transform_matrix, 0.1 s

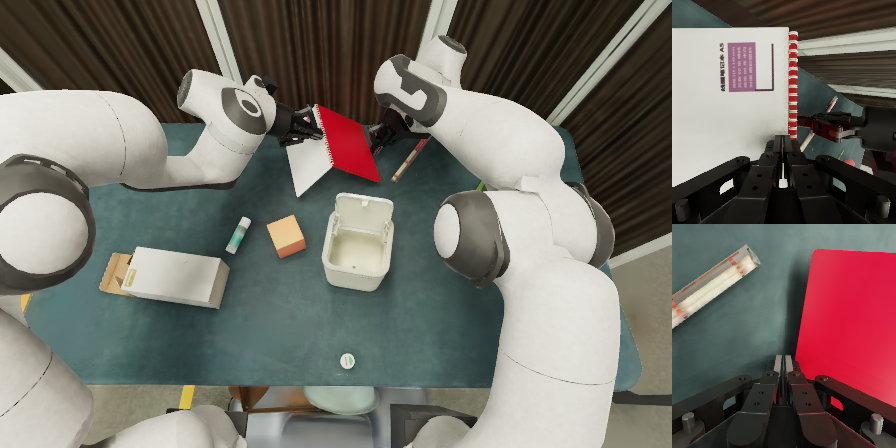R 718 -105 29, -16 38 -91, -31 86 41, 1. L 683 52 132, 25 -67 -70, 28 -64 71, 2. Camera 137 -22 863, 39 2 -92, 4 -100 0
right matrix: -0.938 -0.310 -0.157 0.718 -0.347 0.855 0.385 -0.105 0.015 0.415 -0.910 0.029; gripper: 0.001
left matrix: 0.926 0.280 0.252 0.683 0.376 -0.645 -0.666 0.052 -0.024 0.711 -0.702 0.132; gripper: 0.002

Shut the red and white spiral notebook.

right matrix: -0.934 -0.307 -0.180 0.722 -0.356 0.814 0.459 -0.107 0.005 0.493 -0.870 0.034; gripper: 0.000
left matrix: 0.933 0.227 0.279 0.668 0.359 -0.580 -0.731 0.042 -0.004 0.782 -0.623 0.133; gripper: 0.000
